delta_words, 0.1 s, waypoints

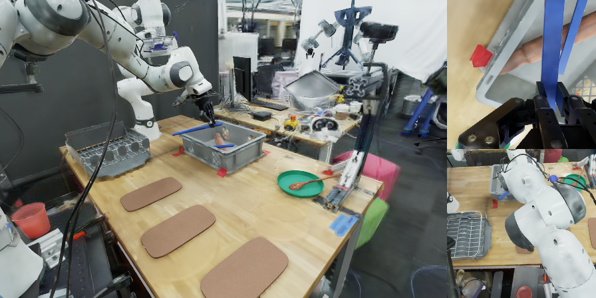R -67 331 968, 30 95 12, 22 -19 96, 18. Camera 546, -2 43 90, 100 5 0

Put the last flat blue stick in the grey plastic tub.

R right 40 down 3 away 25 tipaway 3 cw 9 tipright 1 close 18
